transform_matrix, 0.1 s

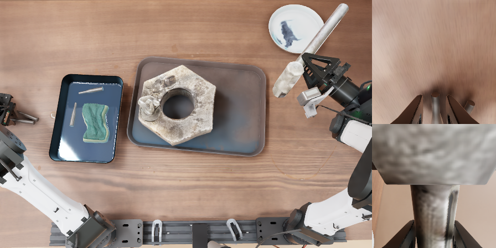R 405 -264 218, 71 71 1, -2 0 100, 31. L 328 554 14, -1 -6 -100, 98 -18 0, 21. Camera 28 40 913, 30 -1 -95, -2 -100 1
right matrix: -0.707 -0.018 0.707 0.405 0.707 -0.002 0.707 -0.264 -0.011 1.000 0.014 0.218; gripper: 0.031
left matrix: 0.181 0.983 -0.014 0.328 0.982 -0.181 -0.056 0.554 -0.058 -0.004 -0.998 0.014; gripper: 0.021

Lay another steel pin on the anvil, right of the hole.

right matrix: -0.707 -0.017 0.707 0.405 0.707 -0.002 0.707 -0.264 -0.011 1.000 0.014 0.218; gripper: 0.000
left matrix: 0.185 0.983 -0.019 0.328 0.981 -0.186 -0.060 0.552 -0.063 -0.007 -0.998 0.011; gripper: 0.019
